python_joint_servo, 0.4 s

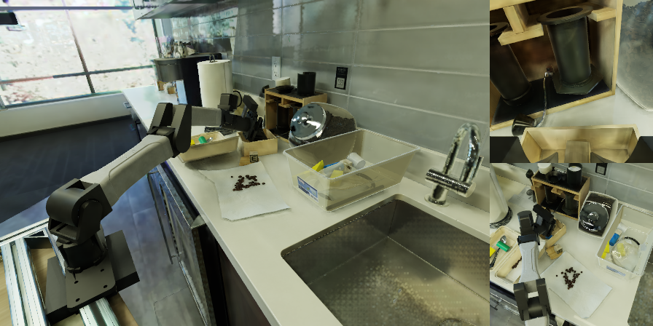R joints 33 174 157 -10 43 30, 646 300 42, 91 -22 -34, -28 -94 -16, 37. Camera 73 -462 418, 47 76 -45, 83 -56 -6
arm.servo_j([0.573, 3.043, 2.735, -0.179, 0.743, 0.521])
arm.gripper.move(0.037)

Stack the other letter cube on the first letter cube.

arm.servo_j([0.573, 3.084, 2.788, -0.212, 0.741, 0.520])
arm.gripper.move(0.036)
